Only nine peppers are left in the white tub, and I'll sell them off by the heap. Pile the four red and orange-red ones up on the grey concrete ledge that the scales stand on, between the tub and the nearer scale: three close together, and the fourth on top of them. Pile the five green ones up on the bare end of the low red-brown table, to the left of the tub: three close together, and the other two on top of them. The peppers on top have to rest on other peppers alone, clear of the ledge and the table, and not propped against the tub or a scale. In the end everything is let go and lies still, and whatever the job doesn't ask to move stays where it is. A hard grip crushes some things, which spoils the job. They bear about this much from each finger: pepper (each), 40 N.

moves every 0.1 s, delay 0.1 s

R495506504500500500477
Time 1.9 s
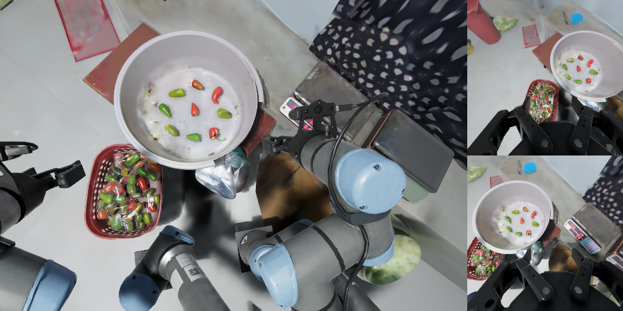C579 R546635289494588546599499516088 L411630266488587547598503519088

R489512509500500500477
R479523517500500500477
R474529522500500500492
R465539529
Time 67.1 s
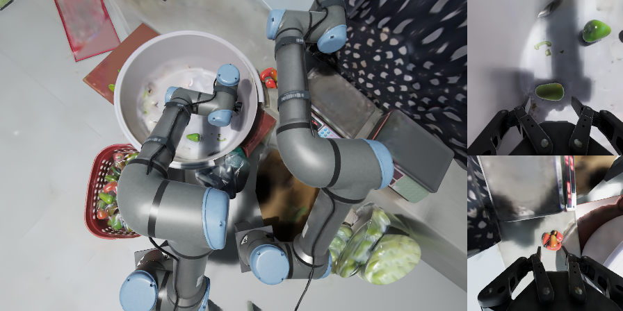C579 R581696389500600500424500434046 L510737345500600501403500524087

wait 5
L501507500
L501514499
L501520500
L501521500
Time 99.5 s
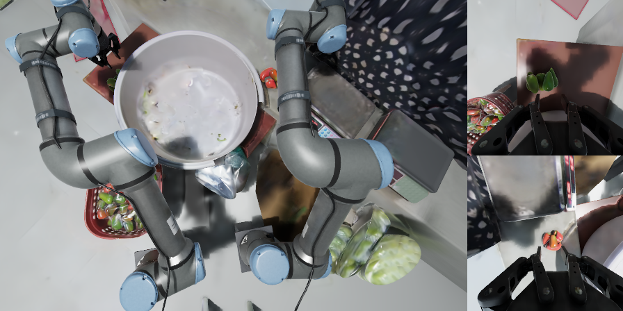C579 R581696389500600500424500434046 L391716388500600500555500583049

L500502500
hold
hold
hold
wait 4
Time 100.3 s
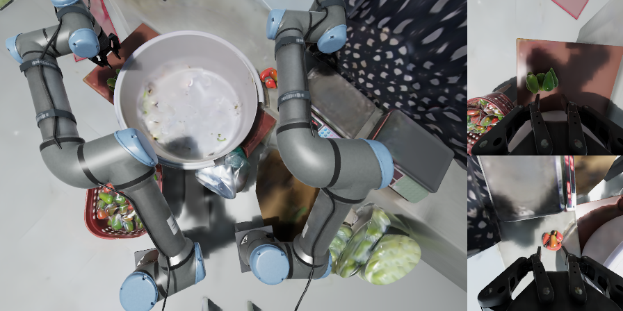C579 R581696389500600500424500434046 L391717388500600500555500583049

hold
hold
hold
hold
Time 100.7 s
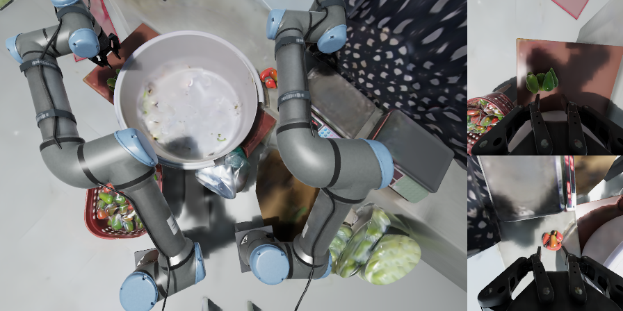C579 R581696389500600500424500434046 L391717388500600500555500583049

hold
hold
hold
hold
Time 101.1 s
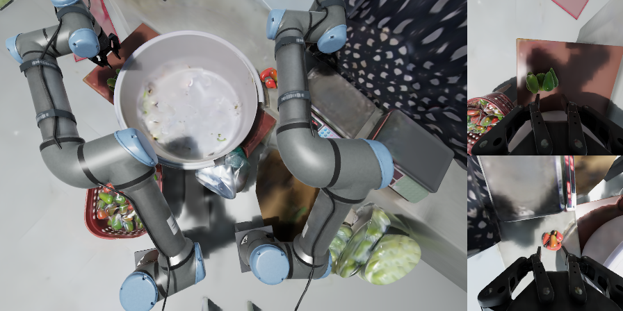C579 R581696389500600500424500434046 L391717388500600500555500583049

done
